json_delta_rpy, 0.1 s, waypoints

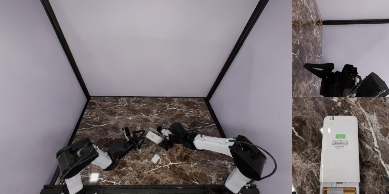R 297 -80 56, 34 56 -76, 85 -52 0, 88. L 279 55 145, 64 -77 1, 0 1 100, 94. Camera -88 60 874, 69 -2 -72, -1 -100 3

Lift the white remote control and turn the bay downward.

{"right": {"position": {"x": 4.0, "y": 8.4, "z": -14.1}, "rotation": {"roll": -0.7, "pitch": 0.0, "yaw": 0.0}}, "left": {"position": {"x": -1.0, "y": -0.2, "z": 1.5}, "rotation": {"roll": -0.4, "pitch": 0.0, "yaw": -0.2}, "grip": 1.00}}
